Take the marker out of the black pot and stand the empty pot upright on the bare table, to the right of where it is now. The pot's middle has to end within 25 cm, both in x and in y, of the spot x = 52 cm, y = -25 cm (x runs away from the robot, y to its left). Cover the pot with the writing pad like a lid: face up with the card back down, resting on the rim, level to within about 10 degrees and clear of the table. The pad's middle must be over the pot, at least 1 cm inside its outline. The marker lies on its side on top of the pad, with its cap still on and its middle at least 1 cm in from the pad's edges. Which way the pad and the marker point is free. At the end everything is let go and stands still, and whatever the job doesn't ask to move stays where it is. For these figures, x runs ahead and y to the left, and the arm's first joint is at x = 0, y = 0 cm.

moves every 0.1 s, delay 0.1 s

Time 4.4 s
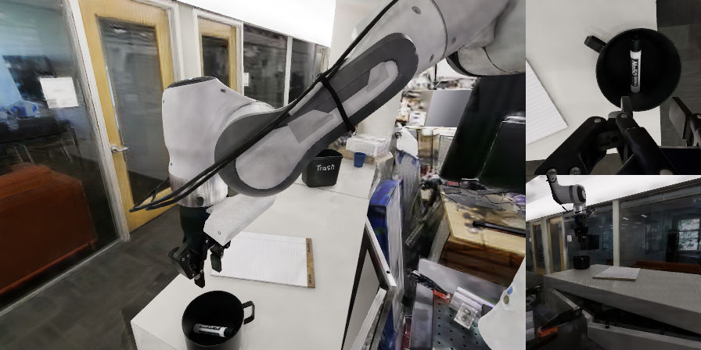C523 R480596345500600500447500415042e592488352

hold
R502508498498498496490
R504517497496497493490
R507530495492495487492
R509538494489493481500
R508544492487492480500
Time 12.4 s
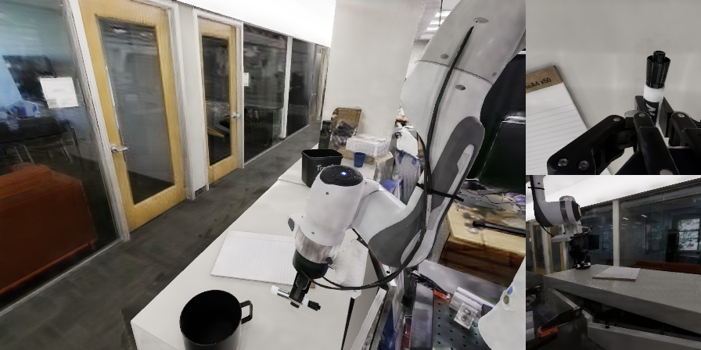C523 R527632362486599509457502410017e605479354

R491517498498503503490
R490515498499502503490
R490513499498502503490
R490512499499502503490
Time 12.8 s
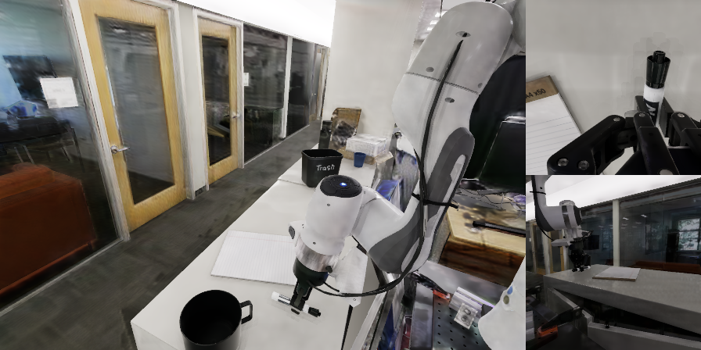C523 R527636362487599509457502410017e601482354

R490513499498502503490
R490513499499502503490
R491512498498502503490
R491510498499502503490
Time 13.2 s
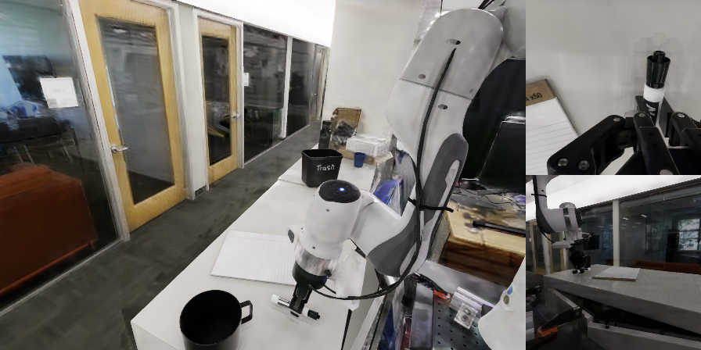C523 R527639362487599509457502410017e599483354

R491507498499502504490
R491504498499502504490
R491503498498502503490
R491503498498502503490
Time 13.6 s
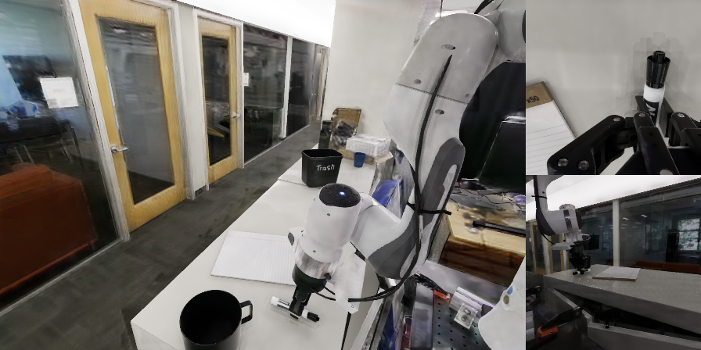C523 R527640362486599509457502410017e597484354

R492503499498502503490
R493503499498502502490
R496503500
R497502500
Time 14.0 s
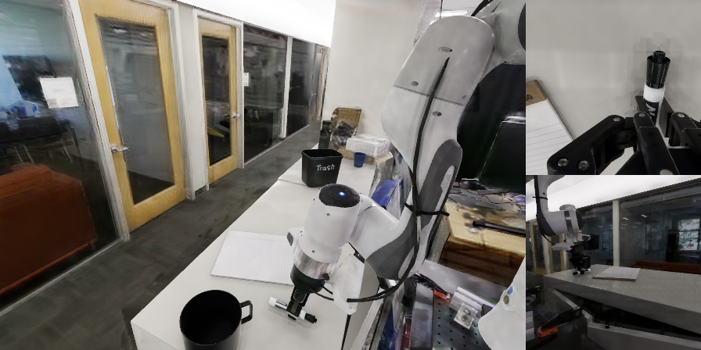C523 R525641362484598508456500410017e596485354

hold
hold
hold
hold
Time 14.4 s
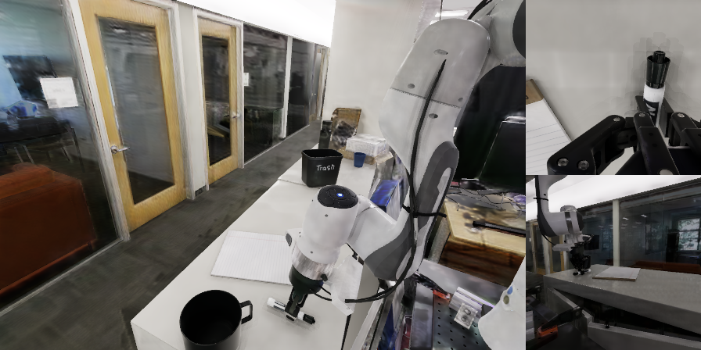C523 R525641362484598508455500411017e596485354

hold
hold
R501499499
hold
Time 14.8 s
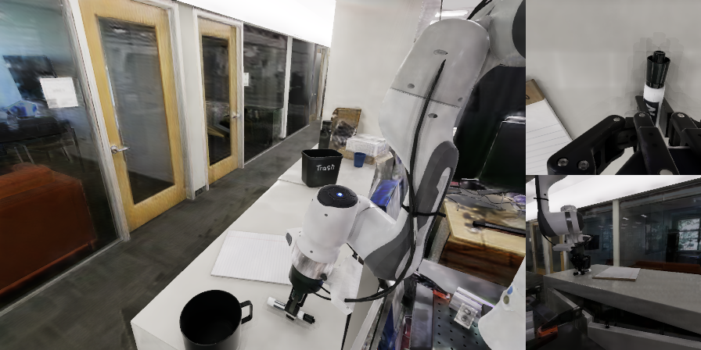C523 R525641362484598508455500411017e596485355

hold
hold
hold
R501499500501500500522
